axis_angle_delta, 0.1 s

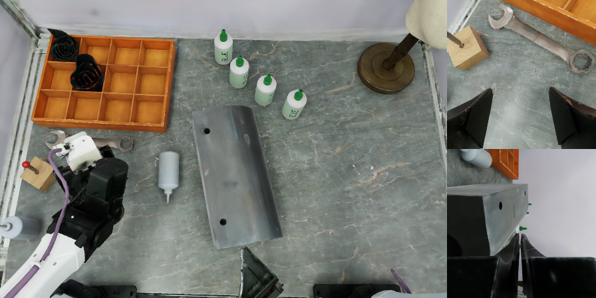R 102 -35 205, 73 66 -17, 23 0 97, 0. L 293 314 106, 68 53 -51, 51 -84 -19, 69. Camera 116 2 866, 29 0 -96, -1 -100 0

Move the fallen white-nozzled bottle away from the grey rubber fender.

right position: -1.4 -1.0 -3.5; rotation: -0.83 -0.55 0.03 11.6
left position: -1.2 -3.1 0.7; rotation: -0.47 0.77 -0.44 10.4; gripper: 7.0
